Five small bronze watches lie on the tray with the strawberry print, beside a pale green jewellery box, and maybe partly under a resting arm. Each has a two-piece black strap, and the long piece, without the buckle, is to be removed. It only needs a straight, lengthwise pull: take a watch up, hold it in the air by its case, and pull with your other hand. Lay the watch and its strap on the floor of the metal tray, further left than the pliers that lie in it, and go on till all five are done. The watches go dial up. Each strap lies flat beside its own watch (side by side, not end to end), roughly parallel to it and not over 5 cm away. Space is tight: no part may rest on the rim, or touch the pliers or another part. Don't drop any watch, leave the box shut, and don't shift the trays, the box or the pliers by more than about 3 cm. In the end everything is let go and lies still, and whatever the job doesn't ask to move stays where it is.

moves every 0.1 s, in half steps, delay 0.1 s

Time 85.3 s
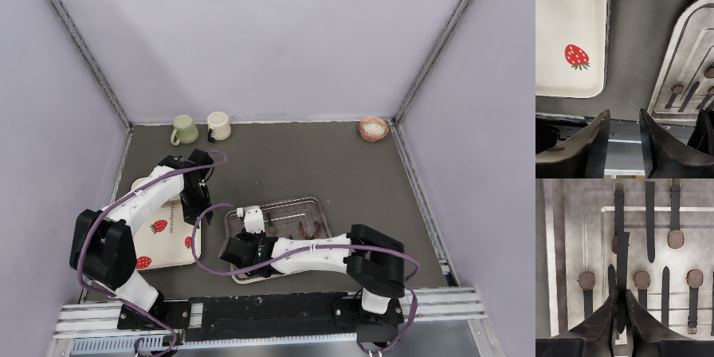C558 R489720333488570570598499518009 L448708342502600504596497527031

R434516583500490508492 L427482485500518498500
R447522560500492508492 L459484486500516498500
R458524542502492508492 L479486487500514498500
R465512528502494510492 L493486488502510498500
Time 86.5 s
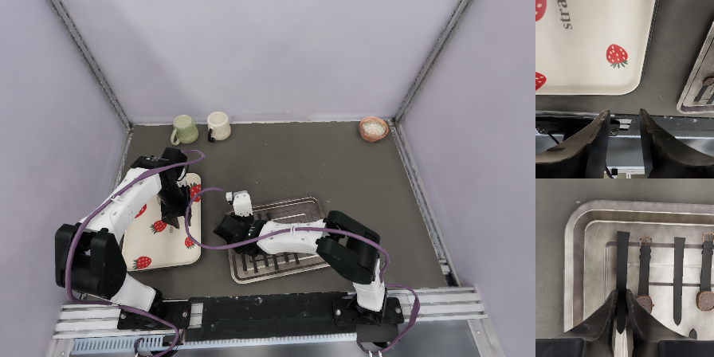C558 R481725344483570569597502522009 L438705341504600504598496520031

R494496502
hold
hold
hold
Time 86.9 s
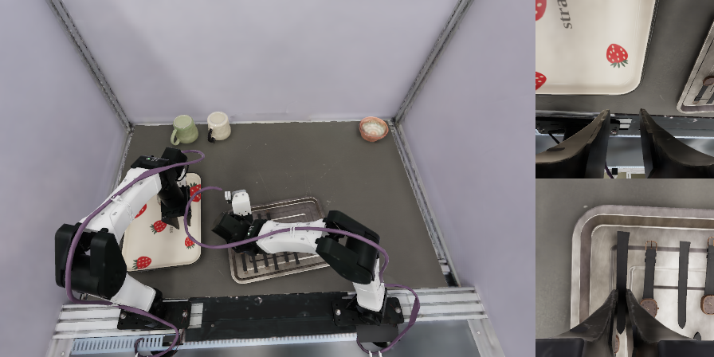C558 R480725344482570569597503523009 L438705341504600504598496519031

R504502498
R504502498
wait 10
R506510496
R508518492498498496492
R508522492498498494504
R506520494
R504516498498500496514
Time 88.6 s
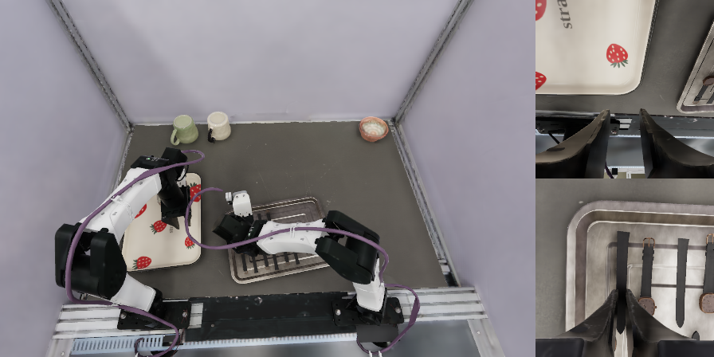C558 R481726344483570569597501523009 L438705341504600504598496519031

R504514498500500498508
R502510500500500498505
R500506500
R498488502502500504500
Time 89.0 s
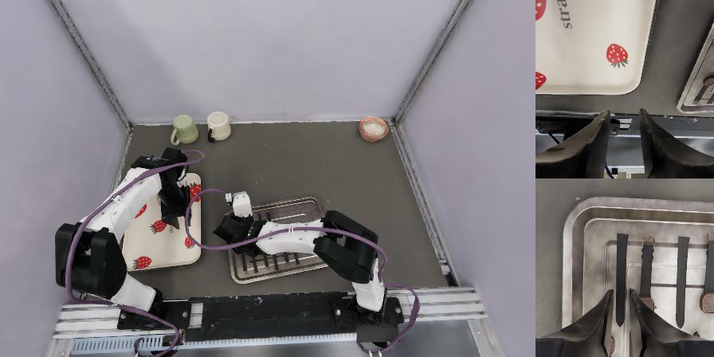C558 R481727344483571569597501523016 L438705341504600504598496520031

R494468504504500508500
R494442504504500508500
R494416504504500508500
R530380503504500508500
R562352507504500508500
R602370505502498506500
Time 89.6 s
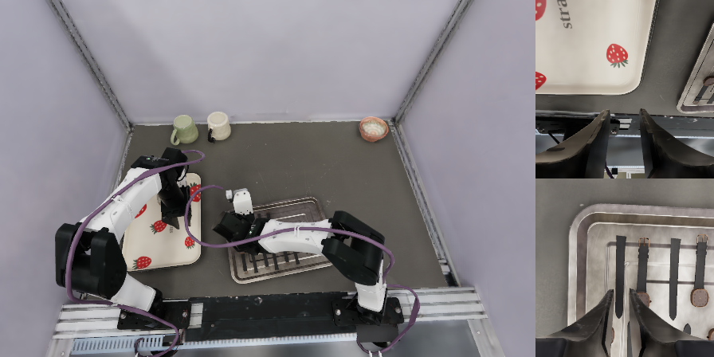C558 R483716344481569570597503523016 L438705341504600504598496520031

R632408502
R628464496496496492500
R603494489494494490500
R555502488494492492500
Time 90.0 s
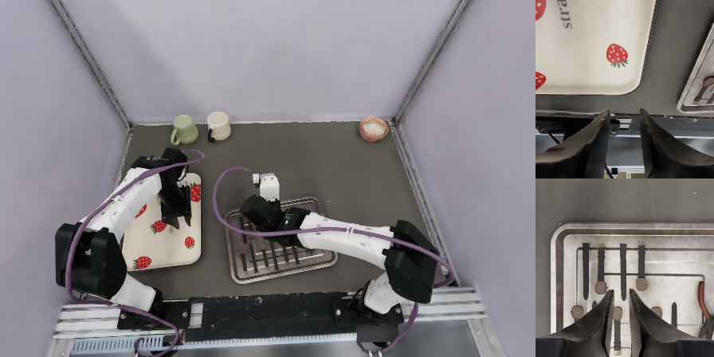C558 R502703346482567572598505520016 L439705341504600504598496520031

R525502489496492496500
R504498490496492498500
R500498492498494500500
R502498492
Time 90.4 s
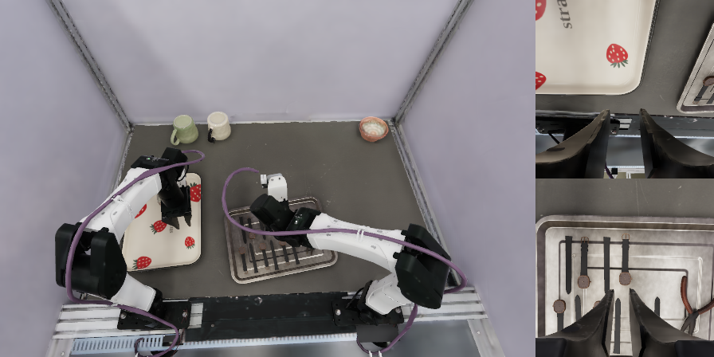C558 R505704345482569570598504522016 L439705341504600504598496520031

R502498492
R502496494
R500494496
R500496498
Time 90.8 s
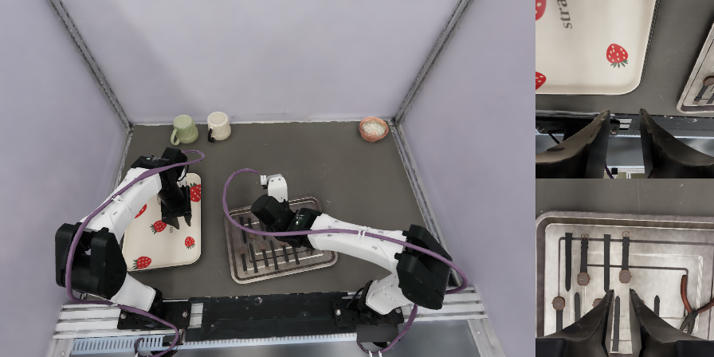C558 R505703345480569570597504523016 L439705341504600504598496520031

hold
hold
hold
hold
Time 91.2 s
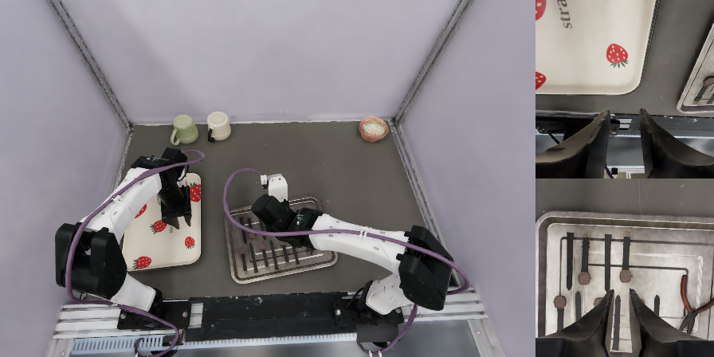C558 R505703345480569570597504523016 L439705341504600504598496520031

hold
hold
hold
hold
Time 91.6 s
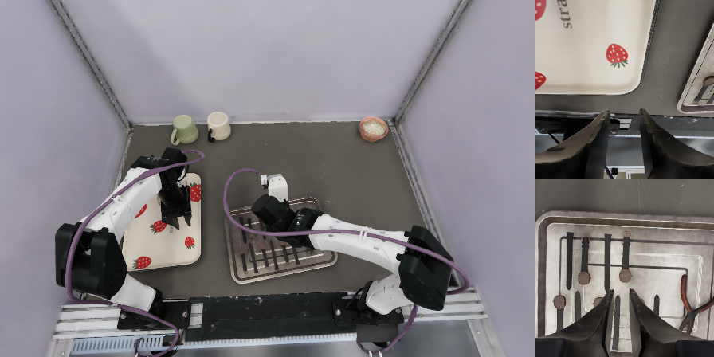C558 R505703344480569570597504523016 L439705341504600504598496520031

hold
hold
hold
hold
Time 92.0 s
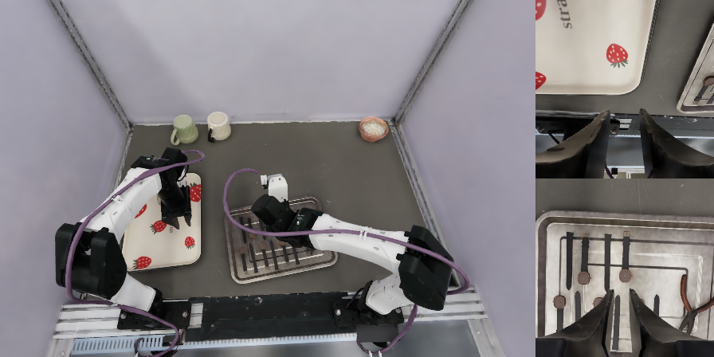C558 R505703344480569570597504523016 L439705341504600504598496520031

hold
hold
hold
hold
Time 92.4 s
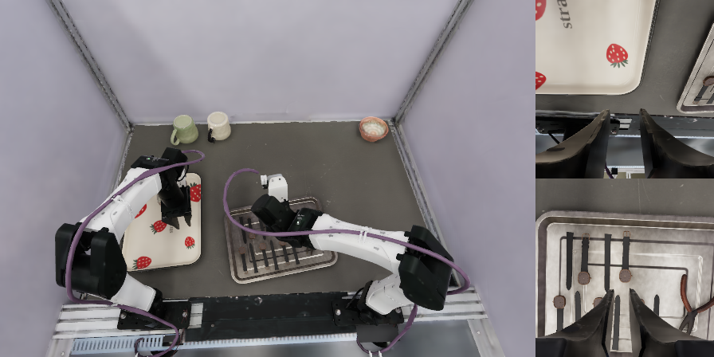C558 R505703344480569570597504523016 L439705341504600504598496520031

done
